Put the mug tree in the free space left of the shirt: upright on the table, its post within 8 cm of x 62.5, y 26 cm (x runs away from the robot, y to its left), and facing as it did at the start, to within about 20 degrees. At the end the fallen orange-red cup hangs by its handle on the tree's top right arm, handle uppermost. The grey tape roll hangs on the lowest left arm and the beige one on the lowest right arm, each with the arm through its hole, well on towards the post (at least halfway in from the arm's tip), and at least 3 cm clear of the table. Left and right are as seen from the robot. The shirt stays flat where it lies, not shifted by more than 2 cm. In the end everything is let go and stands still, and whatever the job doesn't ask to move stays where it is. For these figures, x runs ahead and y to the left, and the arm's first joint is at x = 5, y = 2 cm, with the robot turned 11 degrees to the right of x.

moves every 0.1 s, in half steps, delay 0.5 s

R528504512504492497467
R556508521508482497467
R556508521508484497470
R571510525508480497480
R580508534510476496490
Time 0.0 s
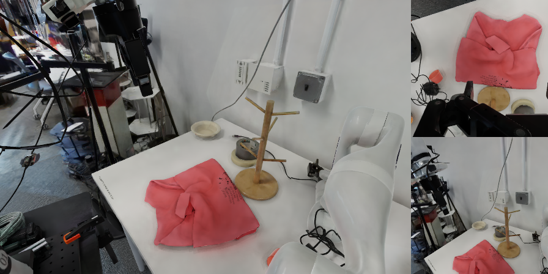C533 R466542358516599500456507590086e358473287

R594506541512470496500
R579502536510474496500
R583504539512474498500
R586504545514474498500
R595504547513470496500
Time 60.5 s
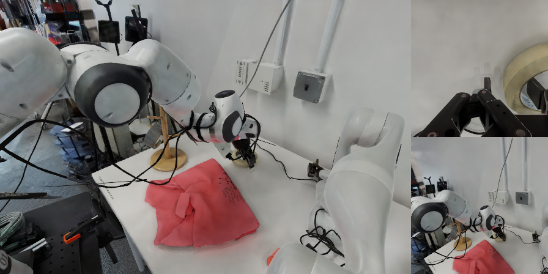C533 R545645424535593511467501594048e450530345

R509496505
R502494502
R498496500
R496498499
R495498497
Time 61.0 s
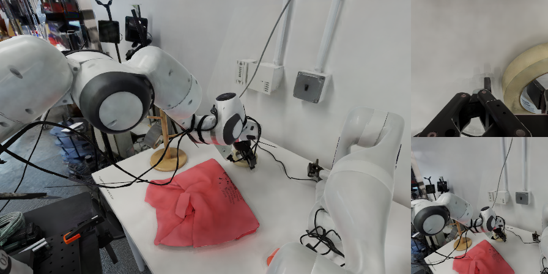C533 R547648426535593512466501594048e450534345

R495500497
R497500494
R497500494
R497500494
R495500497
R495498497
R495498497
R495498497
R495498497
R495498497
R495498497
R498496498
R498496498
R500496498
R500496498
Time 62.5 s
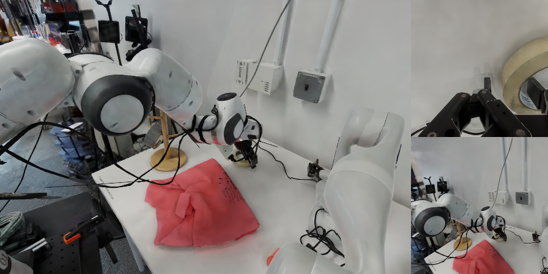C533 R547647426536593512466500594048e450535346

hold
hold
hold
hold
R500502500500500500460
R500500500500500500460
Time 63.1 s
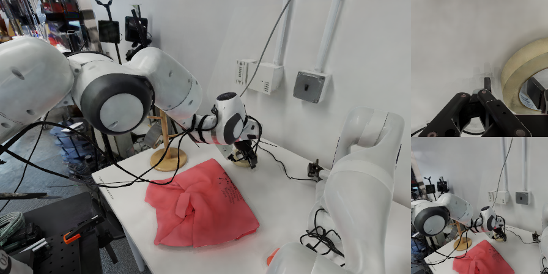C533 R547647426536593512466500594048e450534346

R500500500500500500460
R500500500500500500465
R500500500500500500474
R500500500500500500478
R500500500500500500478
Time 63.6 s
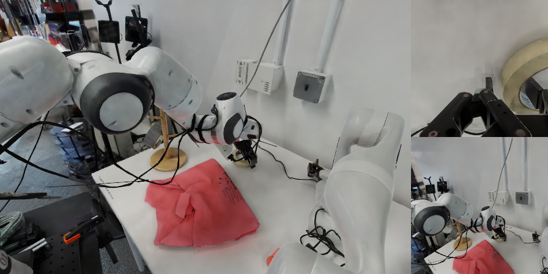C533 R547647426535593512466501594039e450534345

R500500500500500500478
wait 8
R496472499
R492442499
R474410492504502510490
R459386486507504519490
R439398475513506532490
R426416467517506542490
R419440463520508545490
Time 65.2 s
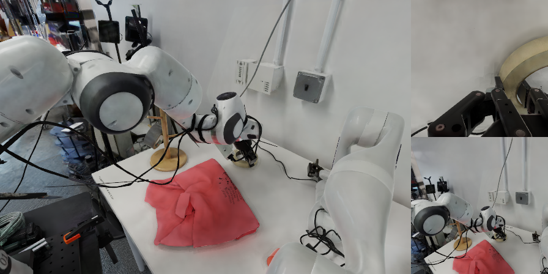C533 R547646426536593512466501594022e450532345

R419456463522508547490
R420462466524508547490
R422462470524508547490
R423460474526510546490
R425458476525512544490
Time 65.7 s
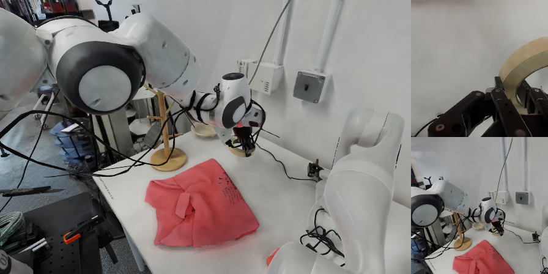C533 R540630423522596516472490596022e450519338

R426460480525512544490
R424462482525514543490
R425464486527514542490
R423466488527516542490
R423468490527518542490
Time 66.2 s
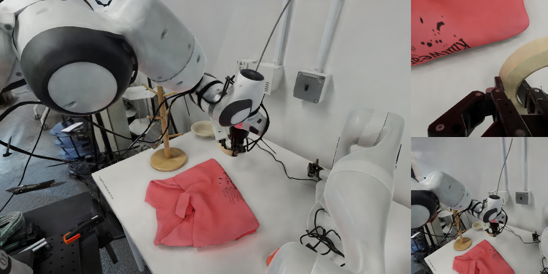C533 R525625417493596529486471594022e452511324

R424470492527518540490
R422474496529520540490
R425476500528520538490
R452480504523516527490
R463482508522516523490
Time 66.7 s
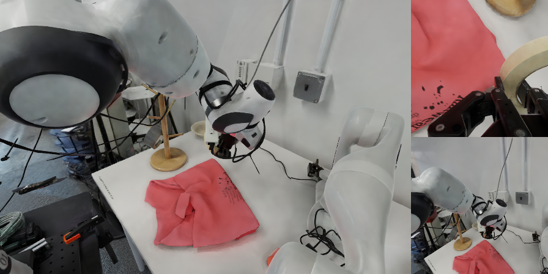C533 R508621413469585544505456590022e453508313

R474484514519516519490
R479484518521516519490
R487486518519516515490
R505488517516514510490
R513488516515514506490
